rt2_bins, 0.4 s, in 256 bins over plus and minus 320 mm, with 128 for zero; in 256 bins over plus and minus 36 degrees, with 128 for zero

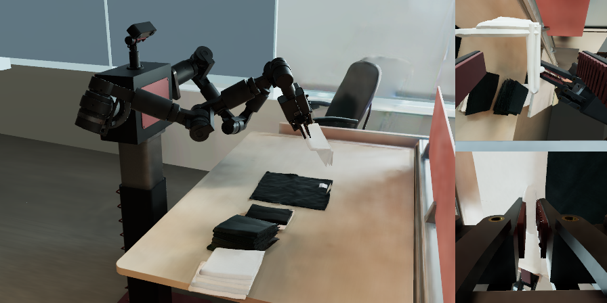R 621 93 288, 21 52 -83, -84 -33 -42, 9. L 602 203 311, 50 -79 -36, 19 -31 93, 86. Camera 936 -1677 868, -32 88 -34, 94 34 0

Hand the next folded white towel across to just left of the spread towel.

0 128 128 128 128 128 128 255 137 115 123 128 128 128 0
